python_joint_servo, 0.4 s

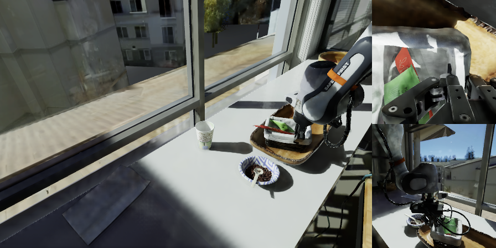R joints -8 9 -24 -151 -5 166 -42, 369 -257 81, 3 -12 -99, -24 96 -13, 11. Camera 317 548 661, 51 -65 -56, -81 -58 -6
arm.servo_j([-0.148, 0.165, -0.428, -2.639, -0.088, 2.891, -0.733])
arm.gripper.move(0.011)

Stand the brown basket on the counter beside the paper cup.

arm.servo_j([-0.128, 0.111, -0.451, -2.644, -0.136, 2.846, -0.696])
arm.gripper.move(0.000)
